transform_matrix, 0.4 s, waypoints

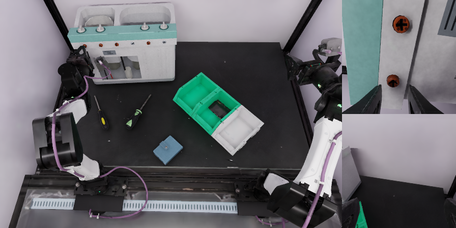R 335 -353 404, 95 26 -19, 26 -96 -1, 86. L 453 390 271, 100 9 0, 1 -11 -99, 27. Camera -176 22 955, 47 3 -88, 4 -100 -1
right matrix: 0.186 0.263 0.947 0.335 0.039 -0.965 0.260 -0.353 0.982 -0.012 -0.190 0.404; gripper: 0.086
left matrix: 0.095 0.005 0.995 0.453 -0.989 -0.110 0.095 0.390 0.110 -0.994 -0.005 0.271; gripper: 0.027

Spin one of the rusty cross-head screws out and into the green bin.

right matrix: 0.187 0.264 0.946 0.335 0.038 -0.964 0.261 -0.353 0.982 -0.013 -0.191 0.404
left matrix: 0.094 0.009 0.995 0.469 -0.989 -0.116 0.095 0.391 0.117 -0.993 -0.002 0.273; gripper: 0.025
